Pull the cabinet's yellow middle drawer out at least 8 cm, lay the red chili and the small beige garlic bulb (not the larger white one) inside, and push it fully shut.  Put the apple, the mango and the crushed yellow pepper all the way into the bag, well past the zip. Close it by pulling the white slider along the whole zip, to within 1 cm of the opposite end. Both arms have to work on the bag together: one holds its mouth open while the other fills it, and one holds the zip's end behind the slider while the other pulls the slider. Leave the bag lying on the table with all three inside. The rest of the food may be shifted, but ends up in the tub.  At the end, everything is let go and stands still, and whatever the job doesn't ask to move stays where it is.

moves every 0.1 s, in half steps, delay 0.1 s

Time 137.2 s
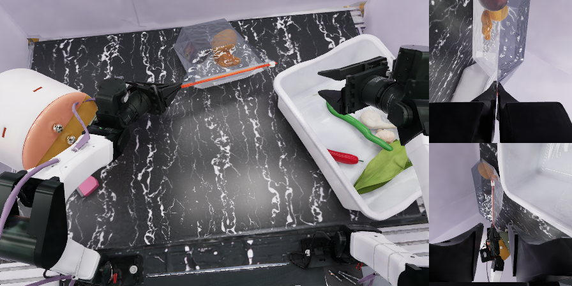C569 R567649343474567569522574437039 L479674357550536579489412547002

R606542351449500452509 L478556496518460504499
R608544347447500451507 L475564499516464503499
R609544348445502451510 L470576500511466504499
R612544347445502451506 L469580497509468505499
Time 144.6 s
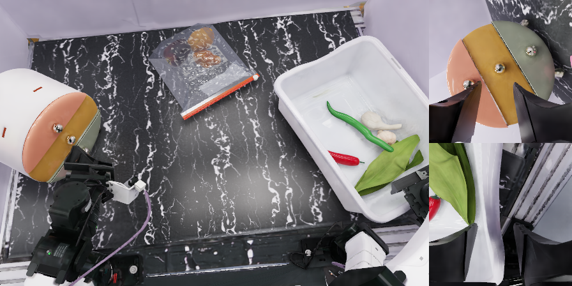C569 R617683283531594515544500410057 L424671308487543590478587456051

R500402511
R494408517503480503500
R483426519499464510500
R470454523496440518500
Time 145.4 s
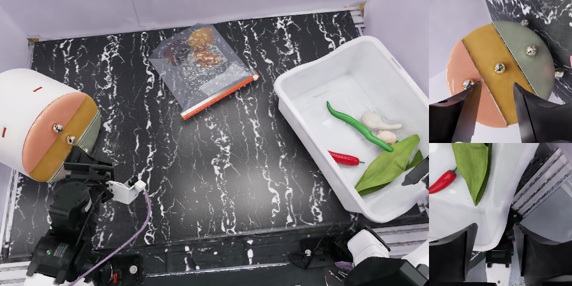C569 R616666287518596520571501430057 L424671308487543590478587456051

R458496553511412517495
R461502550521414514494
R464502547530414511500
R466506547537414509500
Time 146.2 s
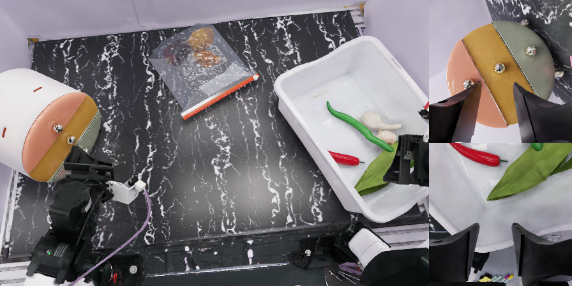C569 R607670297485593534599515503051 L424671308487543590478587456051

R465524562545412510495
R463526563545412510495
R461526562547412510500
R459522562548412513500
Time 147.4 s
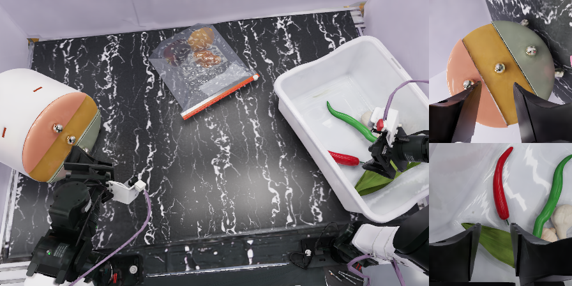C569 R598684312441576529545501589046 L424671308487543590478587456051

R478484513509496512500
R479484512508498513500
R479484512506500513500
R481486510506500513500
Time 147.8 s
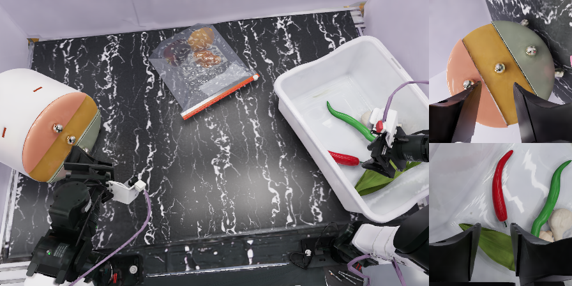C569 R597683313440575529543499590046 L424671308487543590478587456051

R485488507503500510500
R492490504502502507500
R497494503
hold
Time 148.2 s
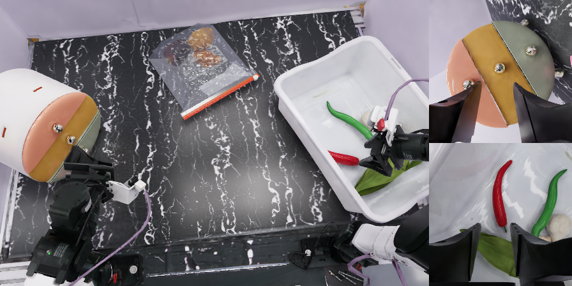C569 R595682314437571531543499590046 L424671308487543590478587456051

hold
hold
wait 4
R492520504 L488506517500498500500
R485538507498498499500 L474510531
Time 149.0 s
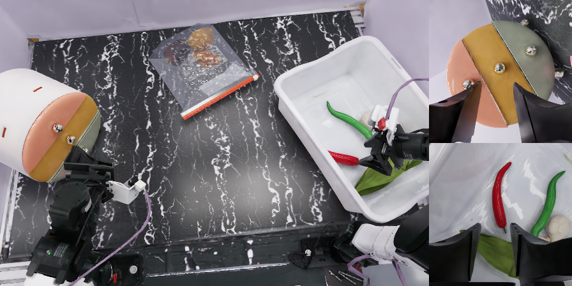C569 R595682314436570531543499590045 L424671309487542590478587456051

R472564513 L467516544500496500500
R464584517498496499500 L477520547
R472578518 L494514540503508499500
R479570522 L500510536505510498500
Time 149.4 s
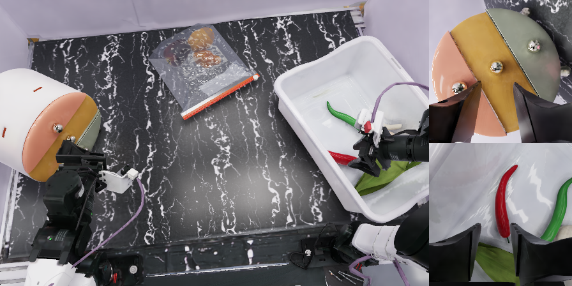C569 R590689315435571527540502592045 L417673313480544588480586453051

R485560524505504498495 L502510530505508498500
R484558522505504498495 L503514527503508499500
R490542517 L507516517498508499500
R493536514 L507516515498506499500
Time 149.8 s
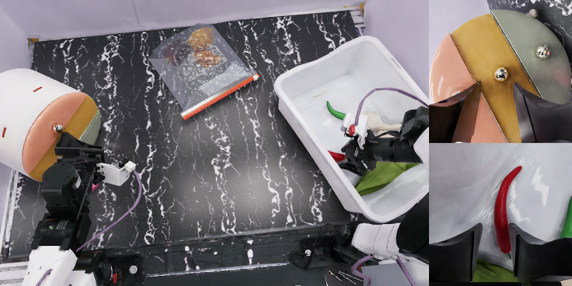C569 R587697317435571527540502592041 L416673318482542589480587455051

R493532514 L505516515501506498500
R488534509 L503516516
R488534504 L503516516
R492530506 L504516512
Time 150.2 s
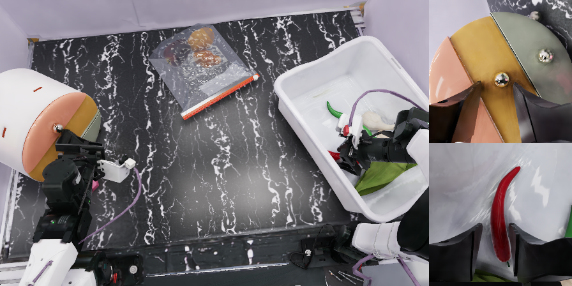C569 R586701318436571528541501591041 L415674320482542589480587455051

R492528506 L504514508
R490528505 L503512503
R489528502 L501510498
R491522501 L501510498
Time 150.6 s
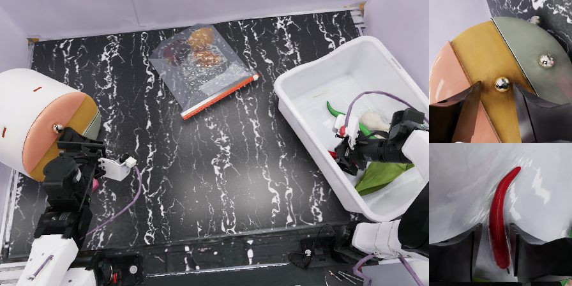C569 R585703319436571528541501591041 L416675322484542589480587456051

R494518500 L501510498
R496514501 L501510498
R496512499 L501510498
R495512496 L501510498
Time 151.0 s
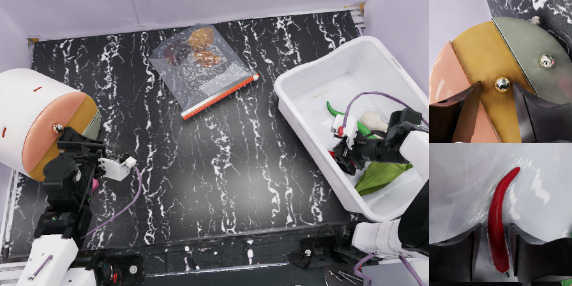C569 R585704320436571529541500591041 L416674322484541590480587456051

R495512496 L499510496
R495510496 L499510496
R496506499 L499510496
R498504499 L499510496
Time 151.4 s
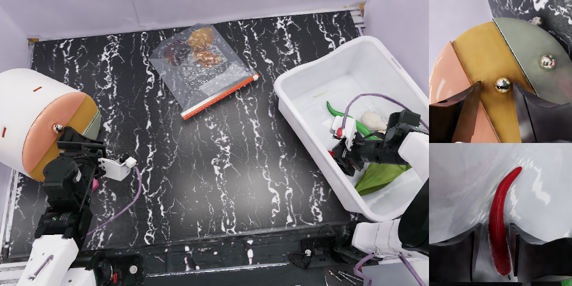C569 R584705319436571529541500591041 L416675322485541590479588457051

R499504497 L499508496
R499504496 L499506497
R501504496 L501504498
R501504496 L501504498
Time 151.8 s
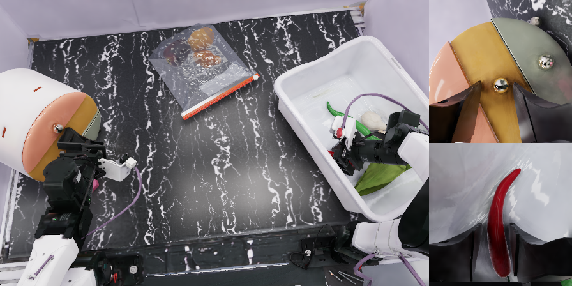C569 R584705320435570530541500591041 L416675322485541590479588456051

R501504496 L501504498
R501504496 L501504498
R501504496 L501504498
R501504496 L501504498
R501504496 L501504498
R501504496
R501504496
R501504496
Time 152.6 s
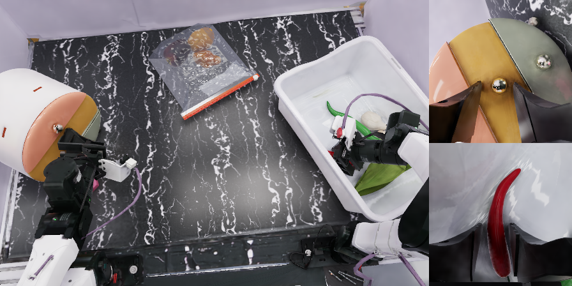C569 R584705320435570530541500591041 L416676321485542589479587456051

R501504496
R501504496
R501504496498498499460 L500500500500500500460
R501504496498498499460 L500500500500500500460
R499504491494500498473 L500500500500500500461
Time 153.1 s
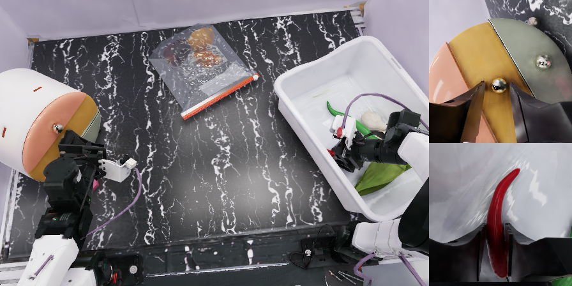C569 R584705321436570531541498591026 L416676321485543589479587455031

R499504491494500500476 L501494503502500501478
R499504491494500500476 L501494503502500501478
R500504489494500500476 L501494503502500501478
R504484489 L514494496
R507464486 L529494489
R515434482 L550496478
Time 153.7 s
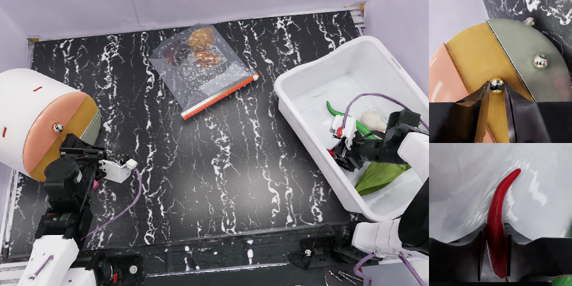C569 R584705320436570530541499591024 L416677321484543589480587454023

R522402487 L568500465
R531366496507500498490 L576500459
R536344496512502496490 L579500458
R526332486511502498490 L576498459
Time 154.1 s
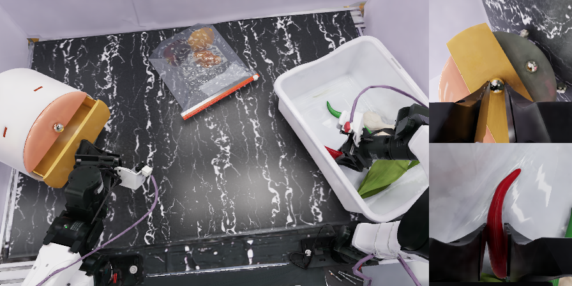C569 R587696318436572526541504591024 L427677316485543589479587454023

R517330476508504501490 L574492459
R478346477506492502490 L566492464
R443360482503482503490 L560490468500494500490
R391396495503462503490 L542488477500492500490
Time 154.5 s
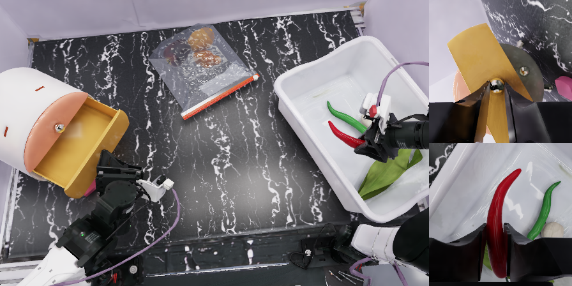C569 R589675318437573528541501591024 L440677310486542590477587456023

R356422506503450503490 L531488484500494500490
R338448514505446504490 L514490490500494500528
R338462525504450506490 L506492494500496500528
R344476533506454506490 L510480478502496501527
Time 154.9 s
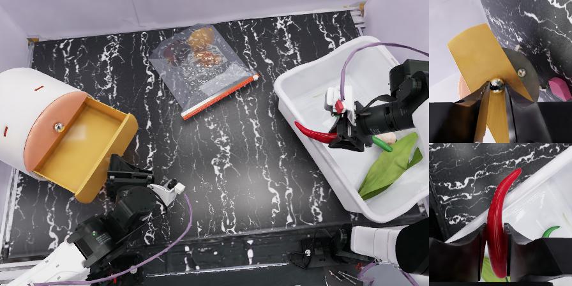C569 R566667317432573505511503599024 L445677308486543589478587455035

R343486542509454505490 L516466461
R344494538513454507490 L521454446503494499500
R345498536516454510490 L515450440503490499500
R349508529515454512490 L498460453495480490500
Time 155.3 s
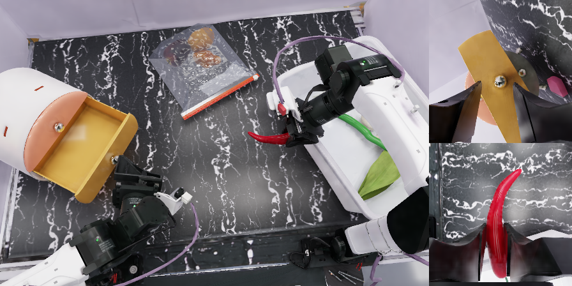C569 R541671318434573480480508598024 L451673303491543590476586456050

R353514526515454512490 L486470467489474483500
R351520519514452514490 L483474481479468469500
R350524515515450516490 L491472484472468458500
R351524513515448518490 L502472484464470447500
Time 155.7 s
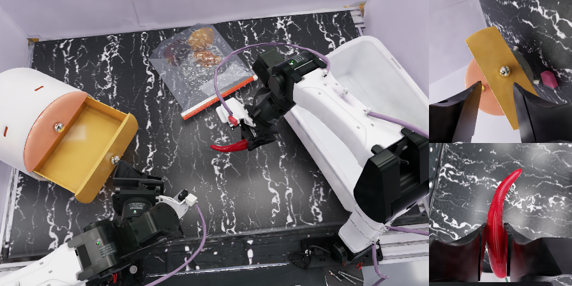C569 R519680317443573462455511589024 L453667299489549587489586450050

R350524510515448518490 L507478479459472441500
R367532510512452519490 L511484476456474440496
R388540505511456517490 L516488474454476439500
R429546502507472515490 L521488471454478439495
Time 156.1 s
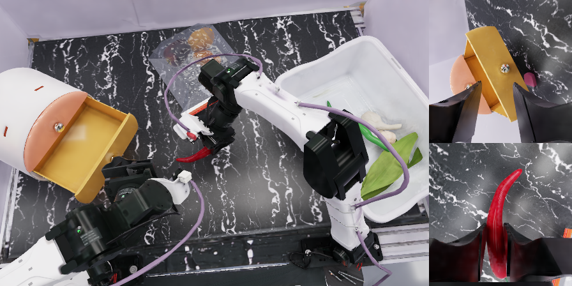C569 R496691317452573450433507574024 L455661299494563577521576439048

R453546507506484513490 L525486471454478439500
R473538511507494515490 L528484470452478438500
R474536518509498516490 L530482468453478436500
R476530519509498516490 L530480468453480435500
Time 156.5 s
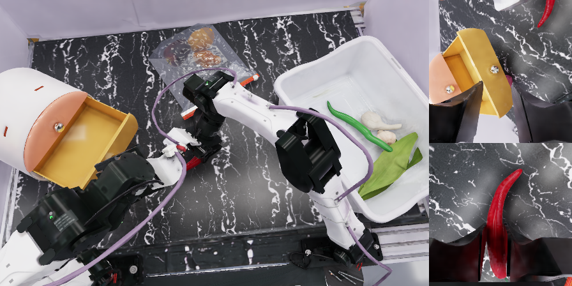C569 R491703315458572445427508567024 L457656298507576565548554431045

R474522520509498516490 L534478465453480435500
R474502518507498515490 L535478466456484438500
R477500517508498513490 L537476467459486441500
R477500517508498513490 L534480470464490451495
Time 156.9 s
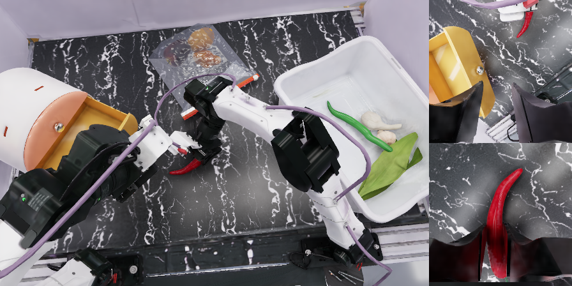C569 R491706315457572445427508568024 L460653297522583552568525431045

R479500518508498513490 L531484473470492460495
R479500518508498513490 L526488475478496473500
R479500518508498513490 L521492478485498482500
R482500515507498511490 L515490482489500488500
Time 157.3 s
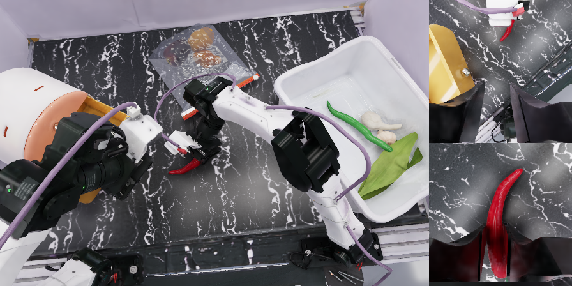C569 R490706315456572446427506568024 L462652295533583544574506433041

R485500514507498511490 L511490487493500491500
R487500512506498508490 L508490488494500492500
R490500511506498508490 L508490490496500492500
R493500508 L505492491496500494500
